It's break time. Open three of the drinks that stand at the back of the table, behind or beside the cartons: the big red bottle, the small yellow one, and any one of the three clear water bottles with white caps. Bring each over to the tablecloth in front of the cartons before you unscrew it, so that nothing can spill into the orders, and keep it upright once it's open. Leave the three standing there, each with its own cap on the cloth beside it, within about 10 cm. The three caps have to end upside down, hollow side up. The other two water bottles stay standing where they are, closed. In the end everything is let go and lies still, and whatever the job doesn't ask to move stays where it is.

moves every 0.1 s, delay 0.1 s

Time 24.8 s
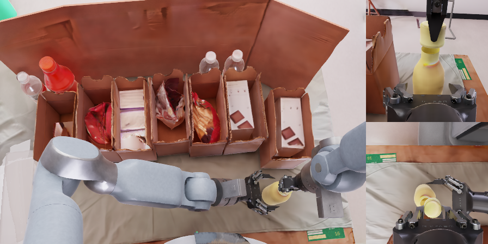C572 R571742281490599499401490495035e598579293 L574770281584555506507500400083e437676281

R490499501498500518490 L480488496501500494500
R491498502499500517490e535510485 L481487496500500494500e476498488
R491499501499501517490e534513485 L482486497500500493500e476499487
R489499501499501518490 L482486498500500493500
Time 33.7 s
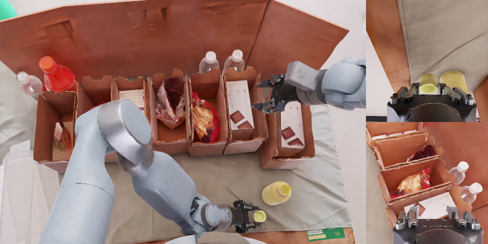C572 R550722344459587528536487593055e607578287 L564783265570571504494501600034e464660297

R496496522497515500500 L505518505
R495496523498515500500 L504512505e488518488
R497497522498515500500 L503507504e481517488
R494496522498514500500e500507504 L500505504
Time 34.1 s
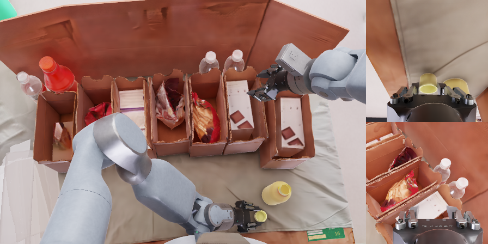C572 R549721351465588532553491584055e606579289 L566788265570571504494500600034e461667293

R496498522499515500500e500509504 L501501503501499500522
R495498523499516501500 L500501503501500500522e485510491
R497500521498515501500 L495490501500500500520e473505493
R495499522498515501500 L488479502499498500507
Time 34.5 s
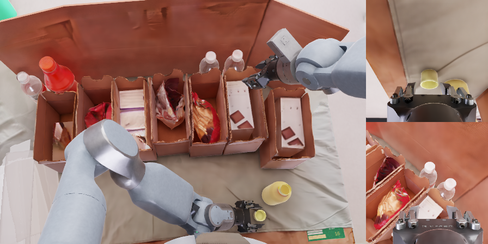C572 R548721359472589536571494570055e605582291 L565789266570571505494500600052e455669291

R497501521499514501500 L486469502
R496502520501513501500 L484467504
R498503514501510501500 L485474504e470489500
R496505514500510501500 L484478504e468491497
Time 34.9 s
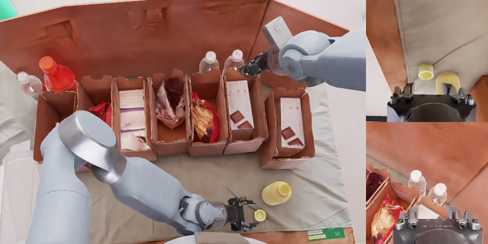C572 R546722367478589540584496554055e602586294 L558777267570571505493500600055e443664293

R497507518500514502500 L480478505
R496509519500515502500e496519509 L478477509
R498511518500516502500 L476479511
R497514515500516502500 L474481510
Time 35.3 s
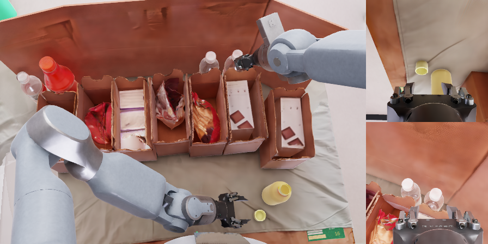C572 R545725373484589543593498538055e600591297 L550770269570571505492500600055e433658293

R497515514500515502500 L474481511
R498509508500508501500 L474482512
R500502505 L474482512
R501499503 L473482511
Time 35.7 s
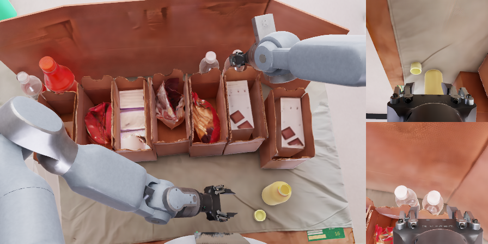C572 R544730376489589545597500523055e597597300 L540763274570571505493501600055e423649293

R500499502 L474481511e472478491
R500499502 L476483511e474480490
R500499502 L481486510
L485488509
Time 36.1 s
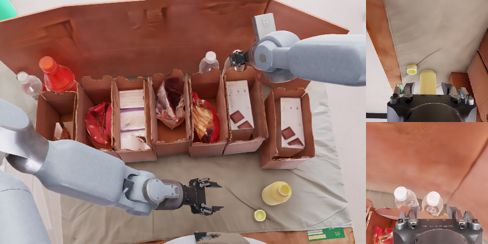C572 R544730377489588545597500523055e597597300 L530756278570571505493501600055e413641291

L491493505
L492494505
L491494504
L491495506
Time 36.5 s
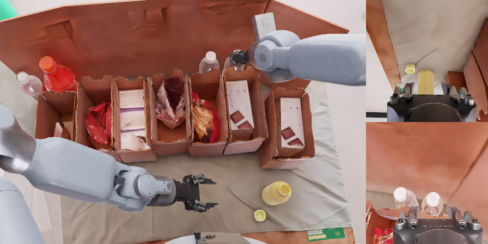C572 R544730377490588546597500523055e597597300 L525753280570571505493501600055e409636289

L493495504
L494496504
L494496504
L495496504
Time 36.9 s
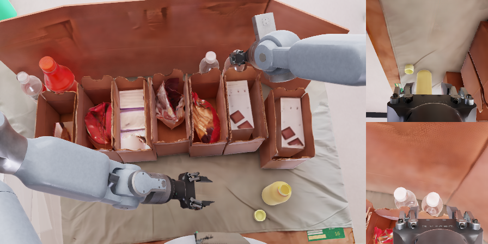C572 R544730377490588546597500523055e597597300 L523752281570571505493501600055e406634288

L495497504
L496497503
L497498503
Re504503499 L499499502
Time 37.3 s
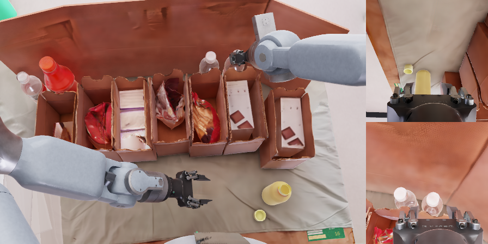C572 R544730377490588546597500523055e597597300 L521751281570571505493501600055e405633287

Re504503499 L499500502
hold
hold
hold
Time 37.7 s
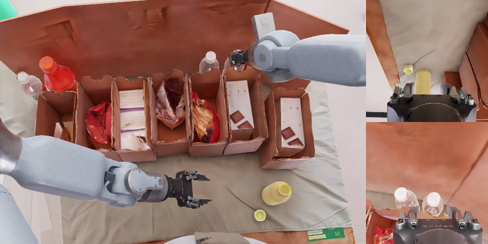C572 R544730377489588546597500522055e598598300 L521750281570571505493500600055e405632287

hold
hold
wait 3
R500505503
R499510506
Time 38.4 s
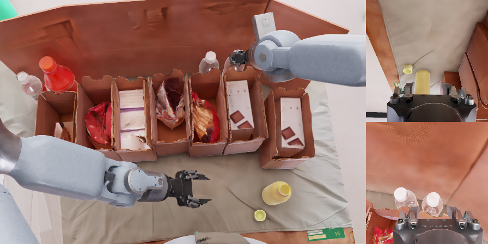C572 R544730377490588546597500522055e598599300 L521750282570571505493500600055e405632287

R497517511
R496521514
R497520514
R498517514
